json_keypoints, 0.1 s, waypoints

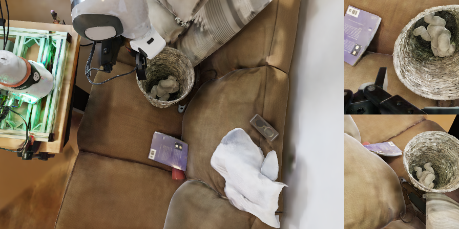R 483 48 655, 1 -16 -99, -15 98 -16, 88. Camera 612 -225 1406, -2 15 -99, 100 10 0
{"arm": {"points": [481.8, 67.0, 773.0, 491.3, -4.7, 663.1, 475.3, 100.7, 646.0]}}

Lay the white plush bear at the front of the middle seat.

{"arm": {"points": [511.3, 86.7, 743.5, 521.4, 18.3, 631.5, 501.0, 123.4, 617.5]}}
